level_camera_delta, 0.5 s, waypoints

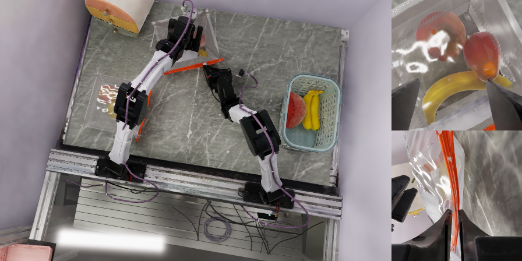R 51 1326 534, -23 36 91, 10 93 -34, 10. L -34 1270 641, 19 68 71, 96 0 -27, 82. Camera 1371, 0 98 20, 100 0 0

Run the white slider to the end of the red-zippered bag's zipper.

R492499500501499502493 L496518499496498501501
